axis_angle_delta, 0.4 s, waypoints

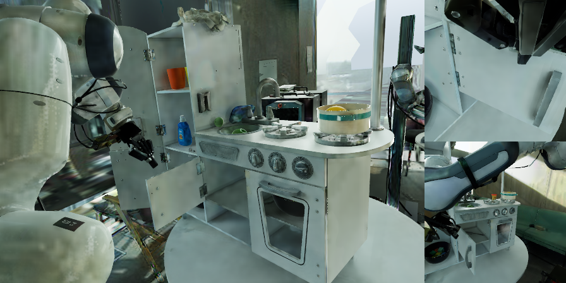R 493 333 -77, 20 -51 -84, -92 -40 2, 0. Camera -65 -387 204, 75 61 -24, 60 -79 -10

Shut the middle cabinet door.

position: 0.8 -3.9 -6.3; rotation: -0.23 -0.69 0.69 1.2; gripper: 0.0
